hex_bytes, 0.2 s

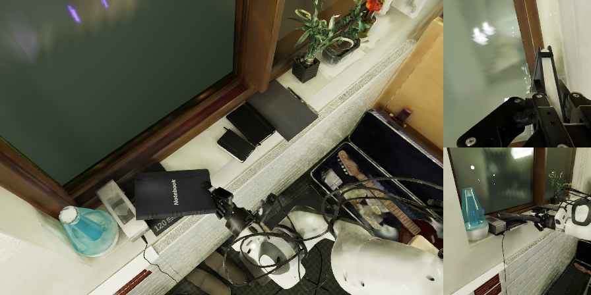R -46 916 336, -68 0 74, -16 98 -15, 18. Camera 944, 0 89 46, 100 0 0

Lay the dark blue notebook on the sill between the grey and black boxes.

7FC80C8038097FC806FEF
